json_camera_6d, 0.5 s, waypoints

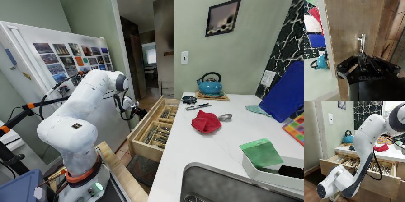R -35 174 952, 87 46 -17, -32 79 53, 12. Camera 396, -10 -91 -41
{"arm": {"position": [-0.035, 0.174, 0.952], "rotation": [-0.383, 0.408, -0.829, -0.315, 0.785, 0.533], "gripper": 0.012}}

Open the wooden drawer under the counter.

{"arm": {"position": [-0.122, 0.163, 0.992], "rotation": [-0.404, 0.404, -0.821, -0.313, 0.782, 0.539], "gripper": 0.000}}
